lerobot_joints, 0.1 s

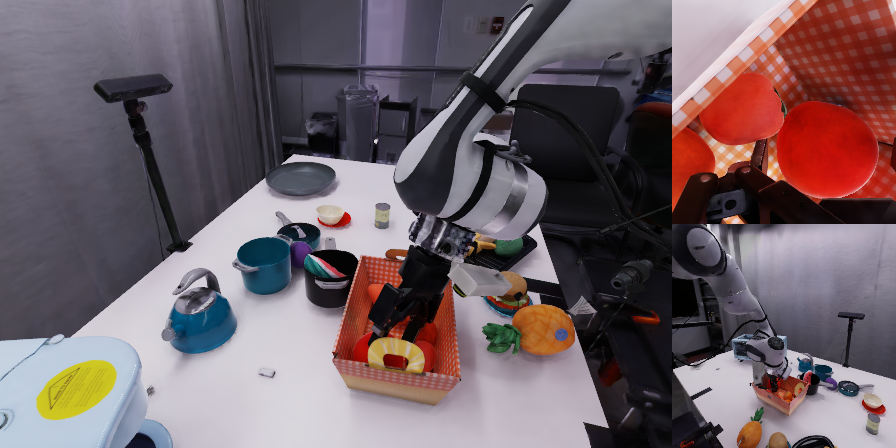R joints 4 32 6 -125 81 160 -36, 558 119 69, 25 43 -87, 48 73 49, 88. Camera 518 512 525, 27 -81 -51, -95 -32 0
{"j1.pos": 4.1, "j2.pos": 31.6, "j3.pos": 5.7, "j4.pos": -125.1, "j5.pos": 81.0, "j6.pos": 159.7, "j7.pos": -35.7, "grip.pos": 100}

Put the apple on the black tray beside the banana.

{"j1.pos": 4.1, "j2.pos": 37.0, "j3.pos": 6.6, "j4.pos": -120.1, "j5.pos": 83.7, "j6.pos": 161.4, "j7.pos": -39.5, "grip.pos": 100}
